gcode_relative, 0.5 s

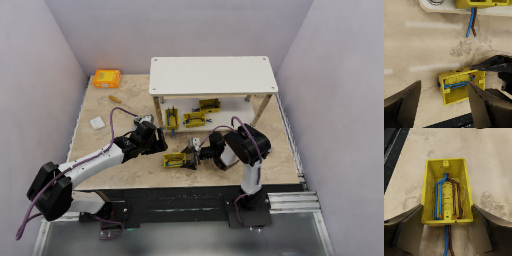R 209 -30 39, -1 98 -19, 100 1 -1, 61. L 249 71 106, 54 -32 -78, -3 -93 36, 66. Camera -166 -26 983, 50 -6 -87, -7 -100 3

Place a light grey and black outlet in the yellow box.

T1 G91 G1 X0.0 Y0.0 Z0.0 A0.0 B0.0 C0.0 S20.3
T2 G91 G1 X47.9 Y49.7 Z-0.8 A5.0 B-3.0 C-4.6 S66.4
